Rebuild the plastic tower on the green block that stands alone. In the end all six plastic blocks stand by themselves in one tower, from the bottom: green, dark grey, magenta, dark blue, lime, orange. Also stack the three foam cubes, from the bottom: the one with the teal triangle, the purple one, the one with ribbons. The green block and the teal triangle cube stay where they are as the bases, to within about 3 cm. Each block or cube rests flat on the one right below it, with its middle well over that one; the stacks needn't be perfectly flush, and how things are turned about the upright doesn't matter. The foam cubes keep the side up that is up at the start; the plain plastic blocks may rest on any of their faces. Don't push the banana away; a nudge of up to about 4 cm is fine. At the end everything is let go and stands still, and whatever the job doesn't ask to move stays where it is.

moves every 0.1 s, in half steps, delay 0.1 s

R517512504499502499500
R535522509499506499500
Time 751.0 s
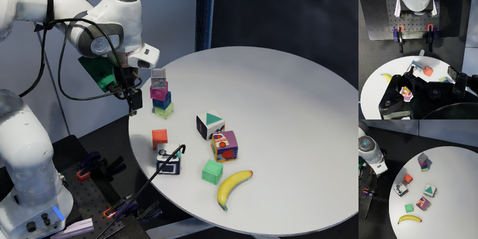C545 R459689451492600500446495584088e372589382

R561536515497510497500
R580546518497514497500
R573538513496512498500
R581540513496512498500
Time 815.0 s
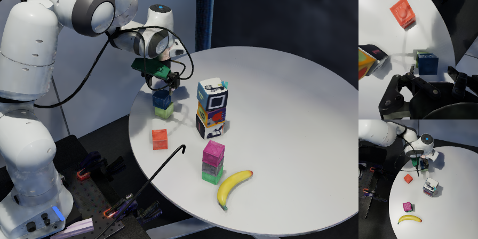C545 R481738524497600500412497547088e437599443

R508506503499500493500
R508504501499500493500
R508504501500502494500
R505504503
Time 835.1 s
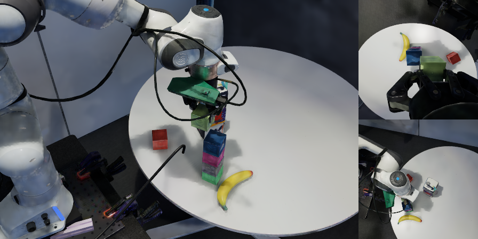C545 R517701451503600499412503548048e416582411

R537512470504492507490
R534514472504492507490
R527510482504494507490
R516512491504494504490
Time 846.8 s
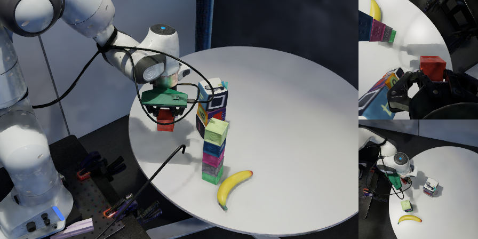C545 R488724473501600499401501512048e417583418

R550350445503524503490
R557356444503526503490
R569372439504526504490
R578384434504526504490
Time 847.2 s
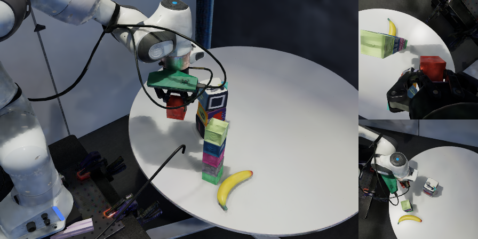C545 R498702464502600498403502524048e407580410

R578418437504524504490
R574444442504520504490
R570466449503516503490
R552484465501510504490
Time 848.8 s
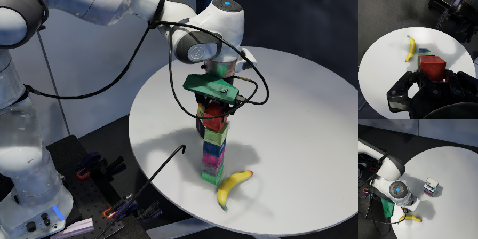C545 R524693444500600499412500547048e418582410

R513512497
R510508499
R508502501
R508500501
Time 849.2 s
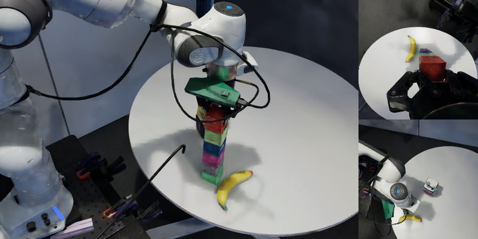C545 R525695443499600499412500547048e420582411

R507498502
R507498502
R504500502
R503500503
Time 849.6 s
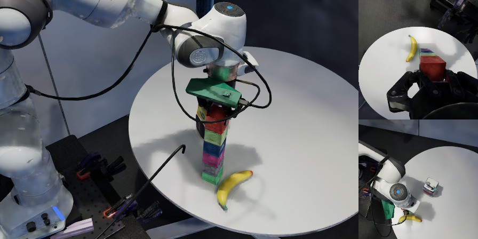C545 R526695443500600499411501546048e420582411

R500500506
R498500507
R498500507
R498500504
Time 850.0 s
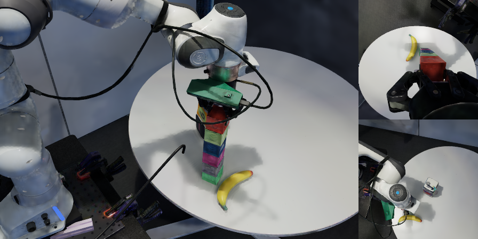C545 R526695443500600500410500544048e420583411

hold
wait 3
R500504503
R501506507
R502506506500502500540
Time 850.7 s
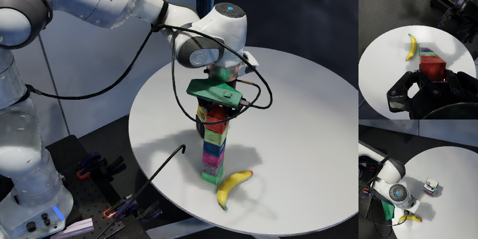C545 R526695443500600500411500545048e420583411

R501506504500502500540
R500502503500502500540
R501496501500502500533
R499480501500502500524
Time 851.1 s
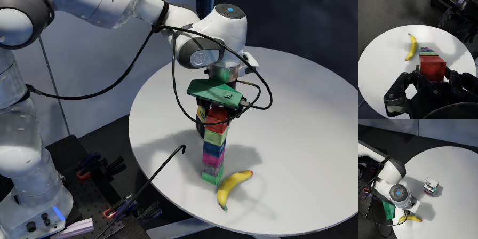C545 R526696444500600500410500545068e421583411

R499464501500502500515
R497440500499502501507
R490418498
R479396494
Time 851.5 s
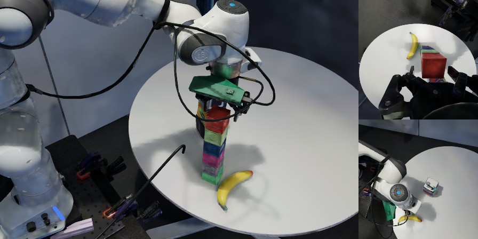C545 R528692445501600501411501545088e420582411

R468382491
R447384483
R428390476
R436424479
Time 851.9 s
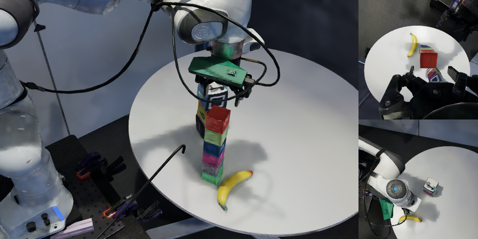C545 R526676444501600501410500544088e414581409

R450456483
R464486486
R471504488
R475508490
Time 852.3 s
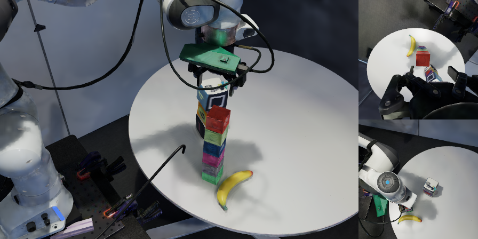C545 R522668443501600502410500544088e408580406

R481504490
R486496493
R493492495
R496492496
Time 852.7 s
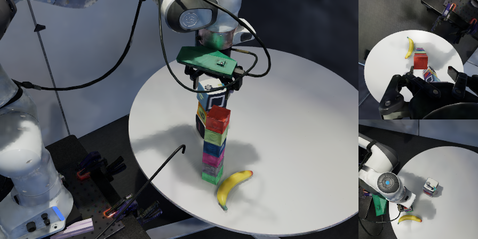C545 R519670442499600501411499545088e407580406

R499496499
hold
hold
R503502500
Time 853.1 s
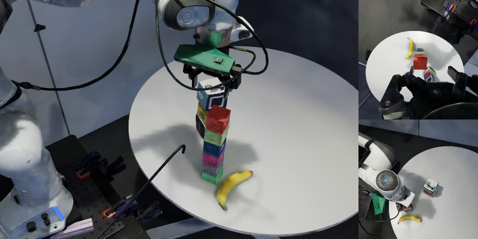C545 R518669442500600500411500545088e406580406

R504502499
R504502499
R504502499
R506502500
R504502502
R504502502
R504502502
R504502502
R504502502
R504500502
R504498502
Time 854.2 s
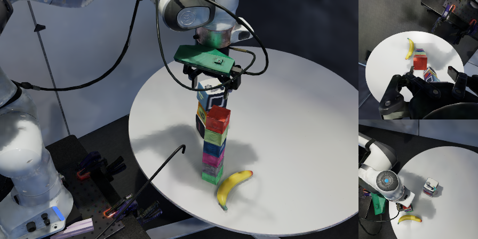C545 R518669442500600500411500546088e406580406

R504498502
R504498502
R504498502
R504498502
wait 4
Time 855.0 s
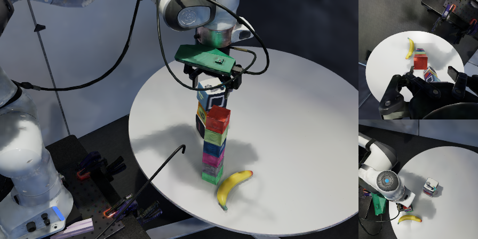C545 R519669442500600500411500546088e406580406

hold
hold
hold
hold
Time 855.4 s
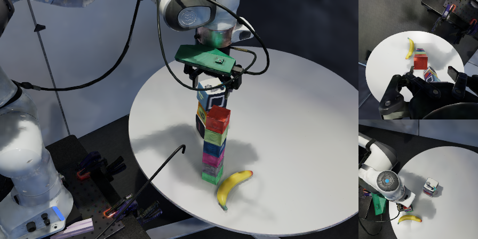C545 R519669442500600500411500546088e406580406

done
